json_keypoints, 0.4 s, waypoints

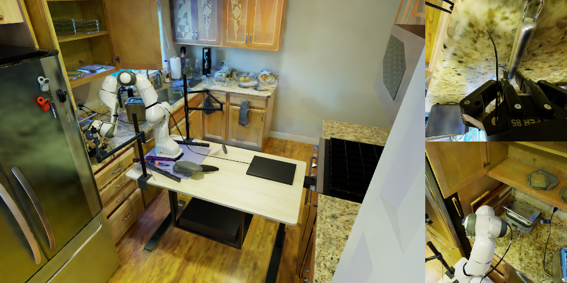R 435 228 26, 45 -49 -74, 78 62 6, 17. Camera -1023 1468 1090, 32 -80 -50, -93 -38 0
{"arm": {"points": [381.2, 287.1, 115.5, 421.0, 216.3, 25.3, 449.9, 239.4, 27.5]}}

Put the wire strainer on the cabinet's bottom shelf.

{"arm": {"points": [383.2, 288.7, 109.2, 430.3, 223.3, 19.8, 446.2, 235.9, 21.2]}}
